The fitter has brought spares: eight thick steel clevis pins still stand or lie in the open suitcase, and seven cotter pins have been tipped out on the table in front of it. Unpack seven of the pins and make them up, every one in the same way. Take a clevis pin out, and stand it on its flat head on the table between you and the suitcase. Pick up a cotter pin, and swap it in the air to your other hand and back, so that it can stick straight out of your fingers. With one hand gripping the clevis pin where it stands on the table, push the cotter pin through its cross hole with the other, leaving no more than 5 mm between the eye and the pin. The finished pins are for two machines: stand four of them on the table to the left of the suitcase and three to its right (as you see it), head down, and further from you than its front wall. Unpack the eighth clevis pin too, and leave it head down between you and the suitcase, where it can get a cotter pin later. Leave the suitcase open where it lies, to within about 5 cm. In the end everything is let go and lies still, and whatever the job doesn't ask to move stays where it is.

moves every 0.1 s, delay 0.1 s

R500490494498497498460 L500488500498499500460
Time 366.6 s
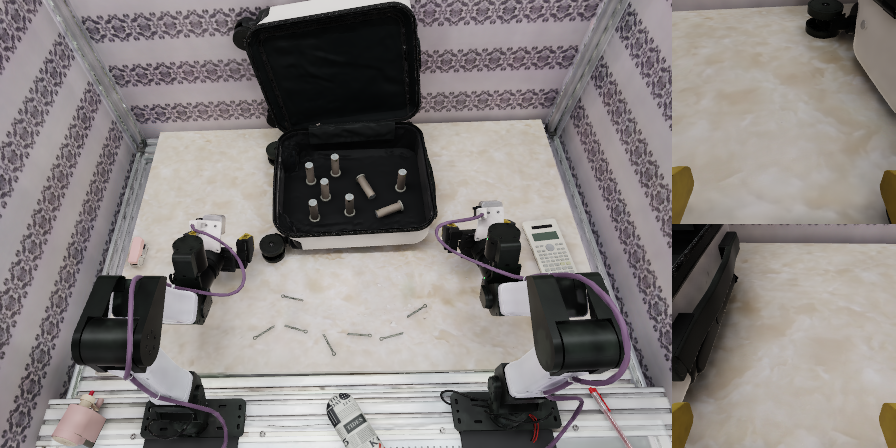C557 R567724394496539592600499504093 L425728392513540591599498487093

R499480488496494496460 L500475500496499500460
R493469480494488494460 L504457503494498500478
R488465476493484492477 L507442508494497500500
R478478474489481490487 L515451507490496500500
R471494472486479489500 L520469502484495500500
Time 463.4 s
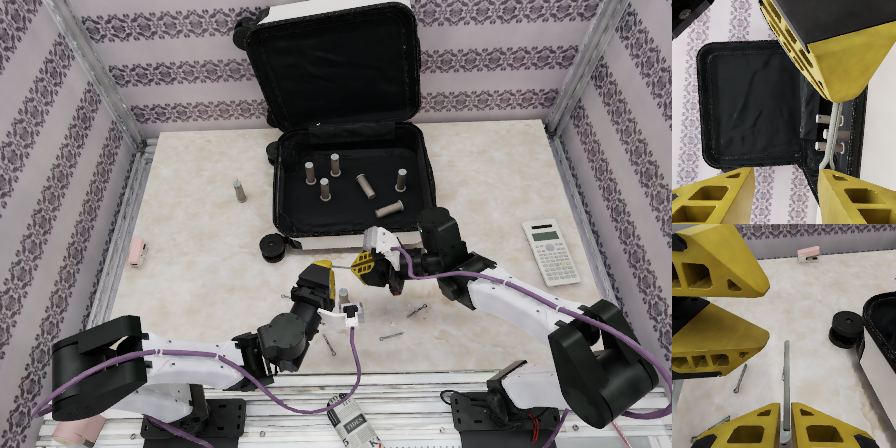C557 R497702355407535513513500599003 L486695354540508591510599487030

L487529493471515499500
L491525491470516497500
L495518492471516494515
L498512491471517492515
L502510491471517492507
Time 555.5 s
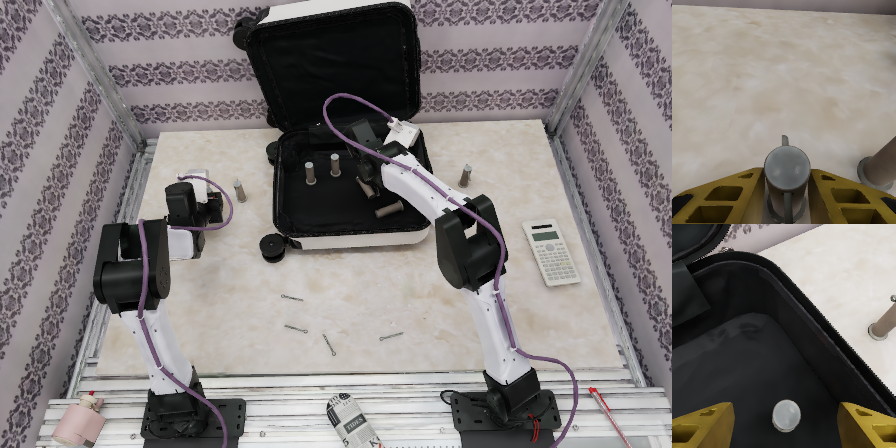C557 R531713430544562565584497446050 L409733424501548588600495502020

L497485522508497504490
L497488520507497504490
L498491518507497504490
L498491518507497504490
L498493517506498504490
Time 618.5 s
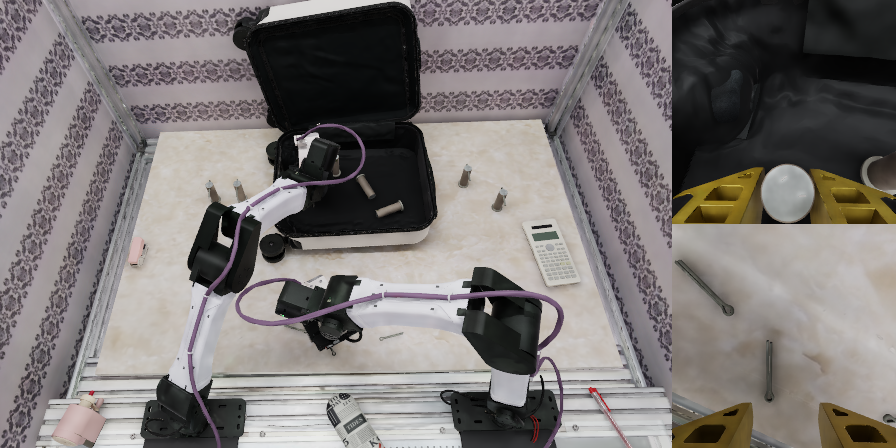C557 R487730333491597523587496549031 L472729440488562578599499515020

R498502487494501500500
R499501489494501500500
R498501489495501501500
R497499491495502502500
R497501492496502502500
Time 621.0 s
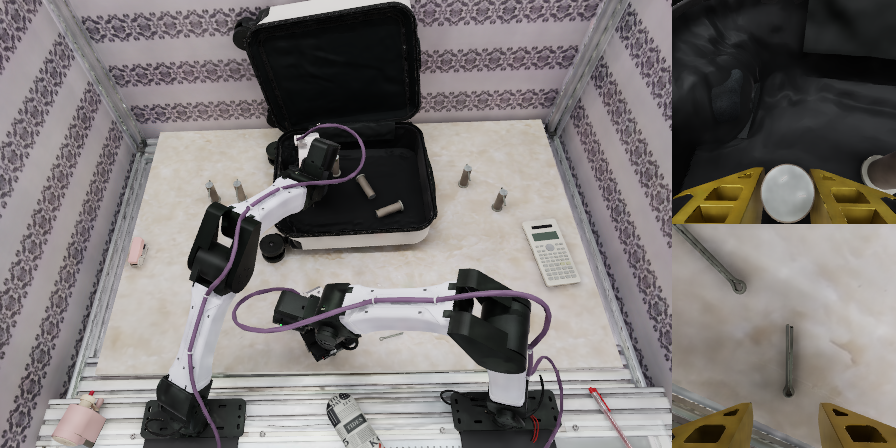C557 R486735329492598516588499548031 L472729440488562578599499515020

hold
R500506502 L501488500
R501512503 L501478500
R501515503501501499500 L501463499
R500517503 L502449501503501499490
R499515504 L503440503505501497490
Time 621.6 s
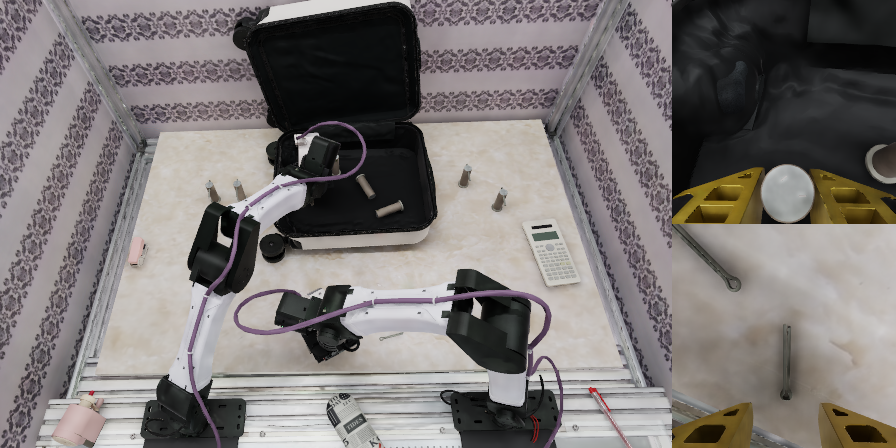C557 R486737329492598516588500548031 L471728438487566574599503515020

R499516504 L504428505508502496490
R501517504 L504419504510504496490
R501516504 L503427505510503496490
R502518503500501497500 L502423505511503496490
R502517503500501497500 L502436506511502496490
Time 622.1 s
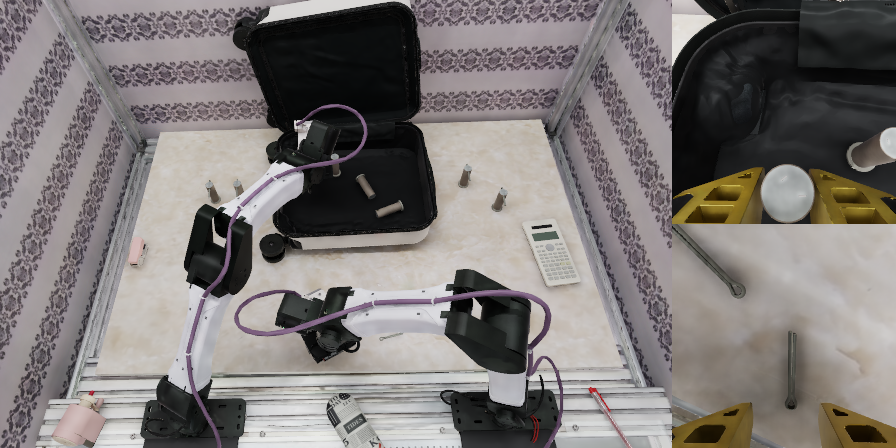C557 R485738329489598517588501548031 L472717437490568572599504511020

R503519503500501496500 L501434501510504496490
R503520503500501496500 L501428498509505496490
R503520503500501496500 L502425498510505495490
R504521503500501496500 L505423492512506494490
R504521503500501496500 L506428484512508494490
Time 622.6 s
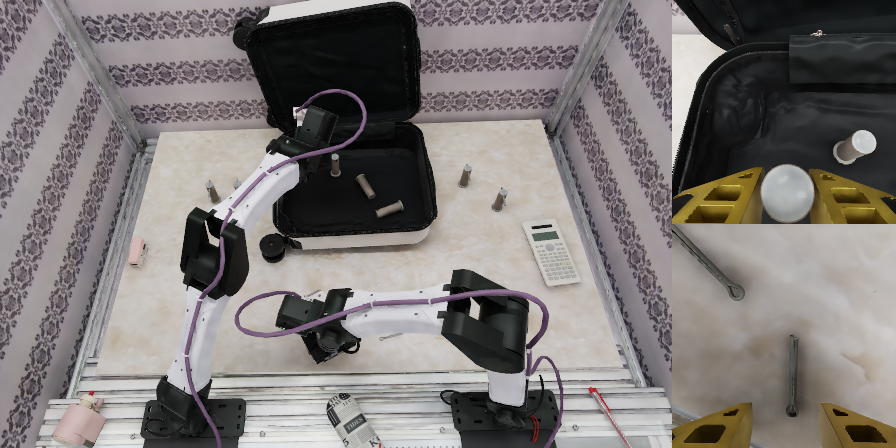C557 R485739329489598517588502548031 L473707436494569572600503505020

R503522503500501496500 L508443473511509495490
R503523503500501496500 L512460465510510496490
R503520504500501496500 L516473464509511496490
R504517503500501496500 L523476467511512494490
R504515503500501496500 L525472470512512492490
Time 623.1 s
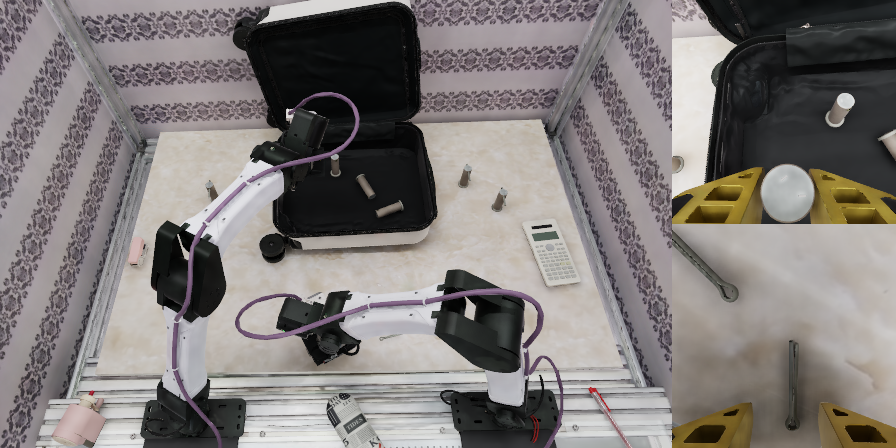C557 R485742329489598517588501548031 L473698421500570572600504496020

R504515503500501496500 L523468471514512491490
R504515503500501496500 L522463472515511491490
R504515503500501496500 L522463471515511491490
R504512503500501497469 L523465471514511491490
R503507502500501498469 L523469470514511491490
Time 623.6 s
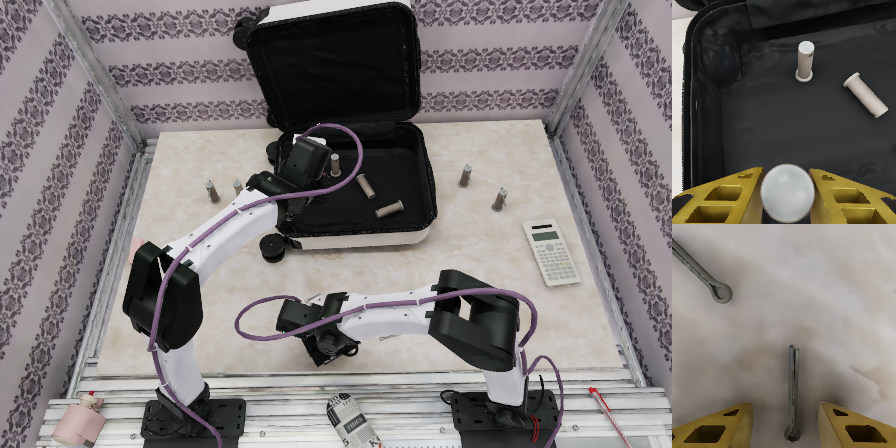C557 R485744329491598517588500548021 L477699405511570571598503482020

R502505501500500499489 L522473469513511491490
R502505501 L521474469512511491490
R506497501 L521474469512511490490
R509489501501500499500 L522473470512511490490
R519481503504499499498 L522474469511511490490
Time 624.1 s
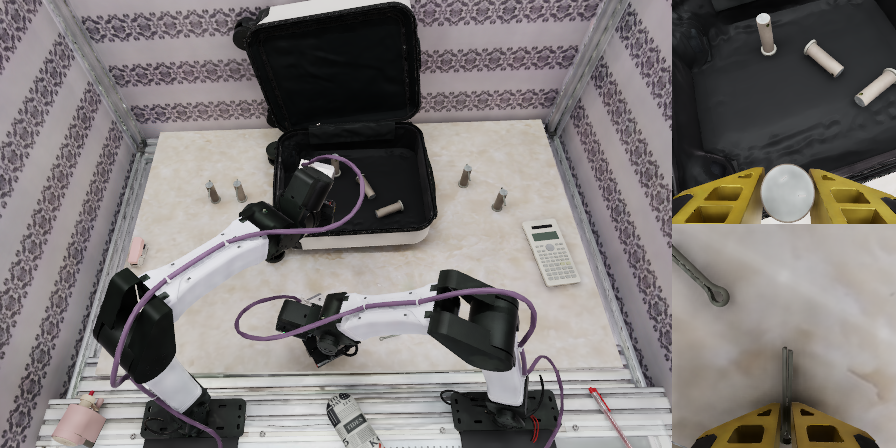C557 R485744329491598517588500548003 L482699389521568570595502469020

R527474505506498499498 L522475469511510490490
R536470508509498500498 L522476468511510490490
R539469511512497501498 L521478467510510490490
R543473512513496500498 L519482470510510490490
R542475513514495499498 L518486474510509489490
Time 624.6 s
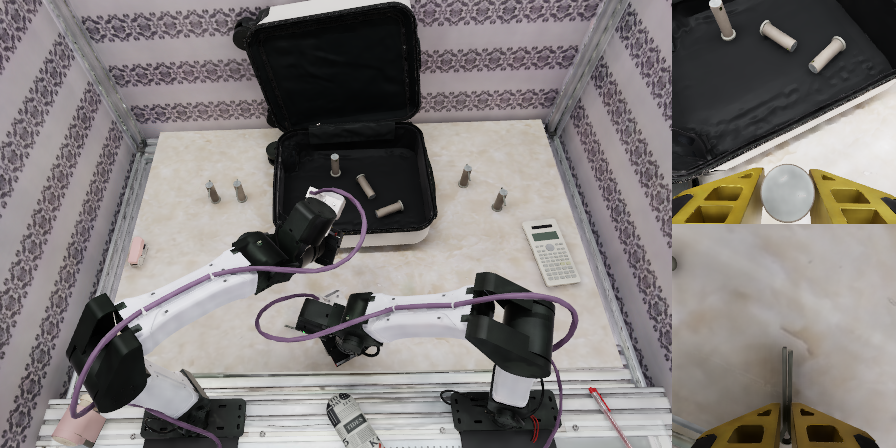C557 R497739330491597523588497548003 L487698373532567567590501455020

R539475515514495500498 L517495481509509490490
R539475515514495500498 L518503486509510490490
R539476515514495500498 L519510491509510489490
R540476514515495500498 L521513493509511488490
R538478513514495499498 L523511495510512487490
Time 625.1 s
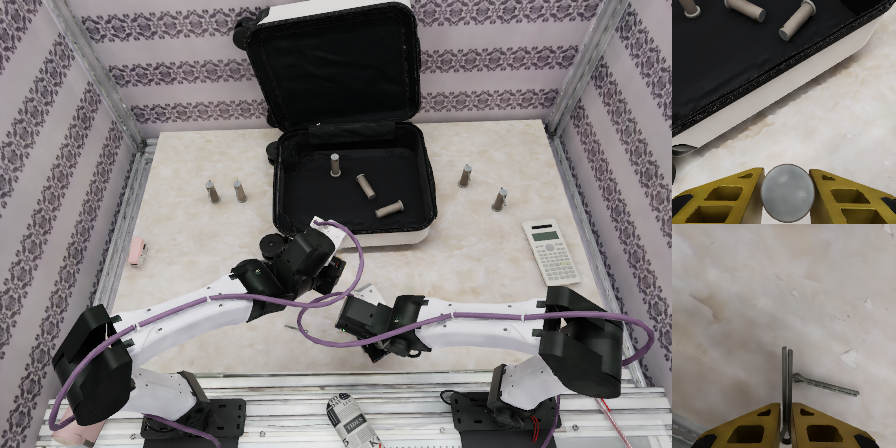C557 R513732333489593535586491550003 L488709363539568562584502446020

R537480512513496499498 L525509497510512486490
R532482511511496498498 L527510497510512486490
R530485509510496497498 L528514497510513487490
R525488507509496496498 L526517497508512488490
R522489506508497496498 L523518497507511489490
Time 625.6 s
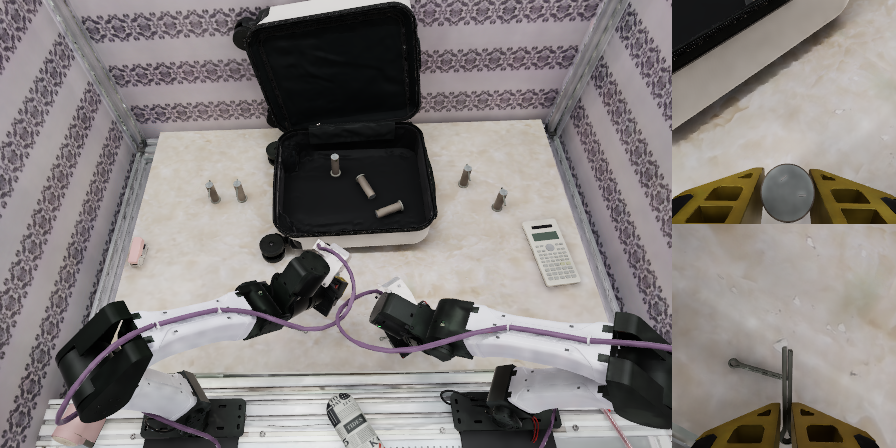C557 R524727335486588545585487552003 L490722359548566558577500437020

R516491505506498497498 L521504499507508489490
R514492505505498497498 L520498501507506489490
R514492505505498497498 L518496502507505490490
R512493504504498498498 L516496502507504491490
R512492504505499498498 L512501500505504493490
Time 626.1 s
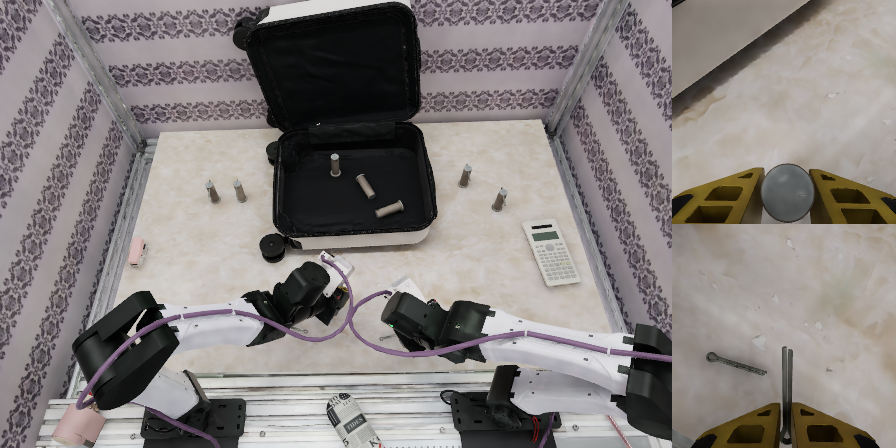C557 R528726336486586549583484553003 L491729358551565556574500432020

R512492503505499498498 L511502499504504493490
R511493503504499498498 L512499499505503493490
R512492504504499498498 L511499500505503493490
R513492504504499498498 L511499500504503493490
R511493503504499498498 L511497501504503493490
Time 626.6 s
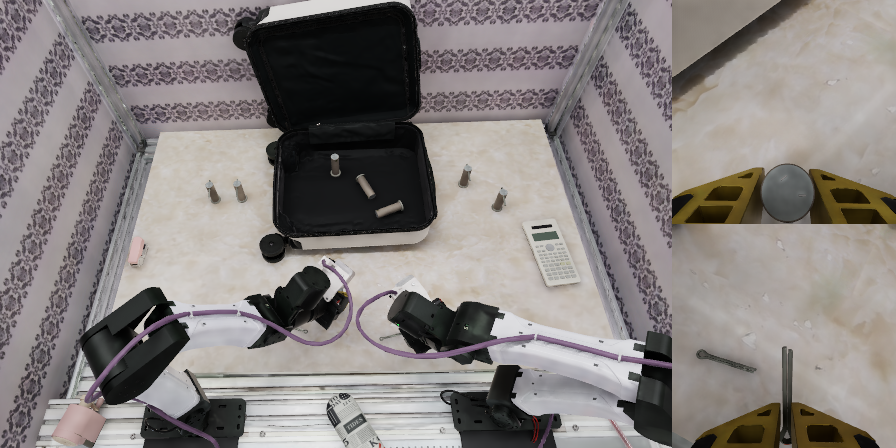C557 R530725337485585550583483553003 L491733357551566555573500431020

R509494502504499498498 L510498500504502493490
R507495502503499498498 L510499500504502493490
R506495503503499498498 L509500500504502494490
R506495503503499498498 L509501500504502494490
R506495503503499499498 L508501499503502495490
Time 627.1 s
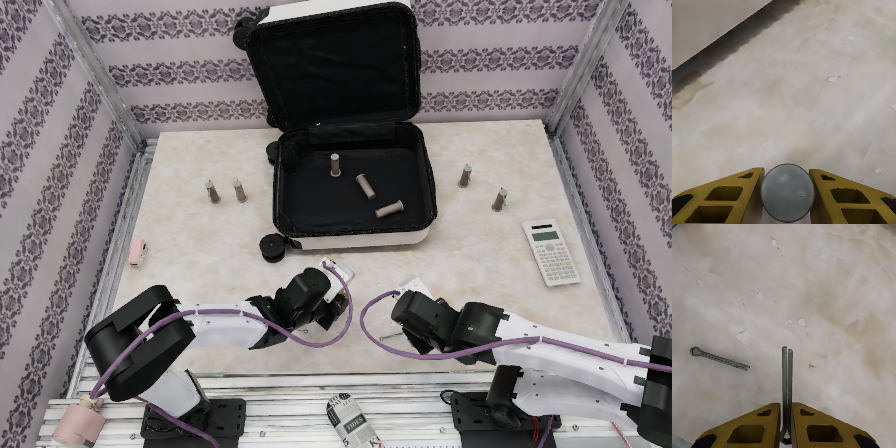C557 R532724337486585551583482553003 L491734357552566555573500431020

R505495502 L507501498503502495490
R503497501 L507501498503502495490
L507501498503502495490
L507501498502503496490
L506501497502503496490
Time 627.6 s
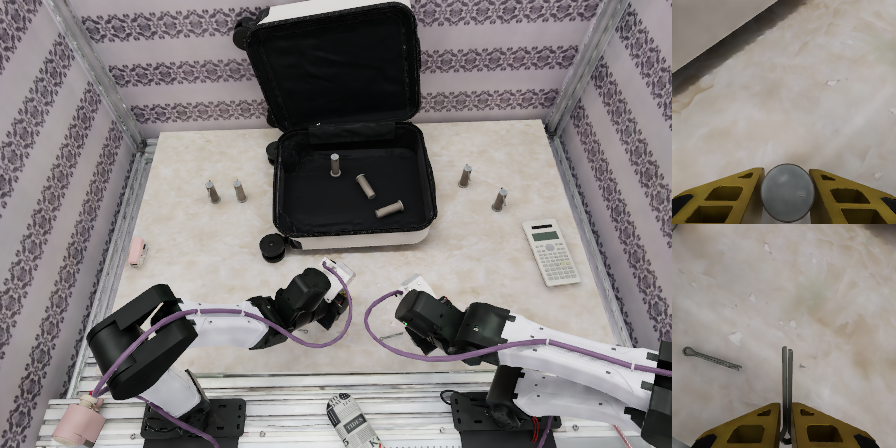C557 R533723338486584553582480553003 L492734357553565555573500431020

L505501497502502496490
L505501498502502497490
L504501498
L502501499
hold
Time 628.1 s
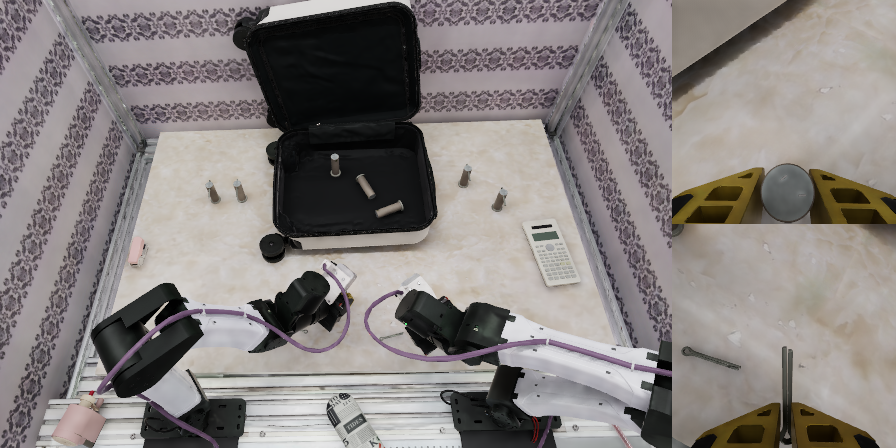C557 R533723338486584553582480553003 L493734357556561556572499430020

hold
hold
R496498502503498498498 L500500499499500500532
R492496504507496495498 L499499499499500500532
R486492508512493492498 L499499500499500500525
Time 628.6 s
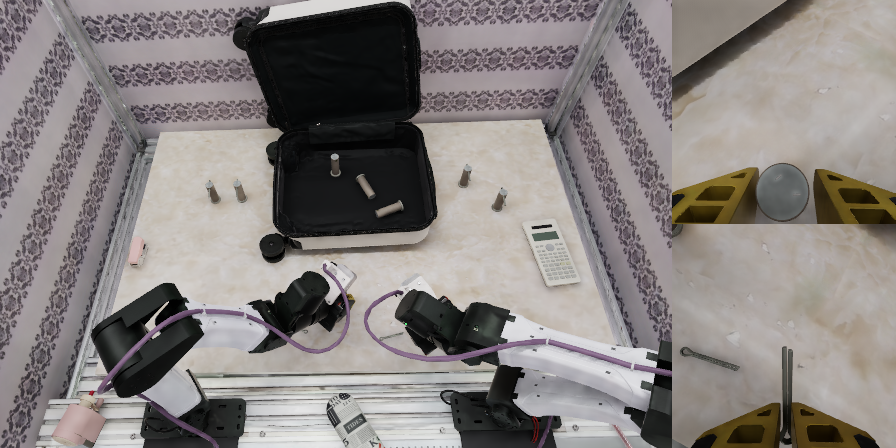C557 R533723338487583554582478553003 L494734357556561556571499430038

R480488511516491490498 L498499500
R475481516520490491498 L497493501
R470475519523489492498 L497487501
R467470521525488493498 L497479502
R465469521526488493498 L496469502
